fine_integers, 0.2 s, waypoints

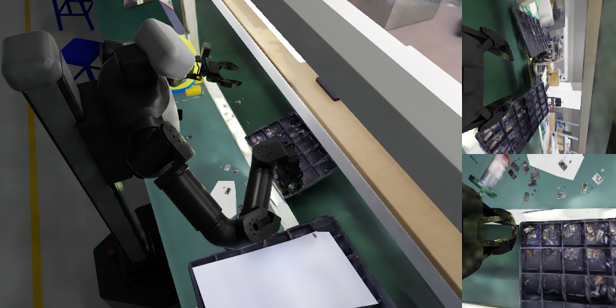R 457 -231 95, 23 1 -97, 97 3 23, 30. L 485 329 226, 92 -28 -26, -29 -96 -2, 92. Camera -16 -780 1175, 23 58 -78, 93 -37 0
45701,-23092,9464,20617,21340,2509,2990,48461,32893,22552,23417,-3744,18031,9240

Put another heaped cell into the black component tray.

51299,-21071,10701,20490,21277,2659,1966,48461,32893,22552,23417,-3744,18031,9240
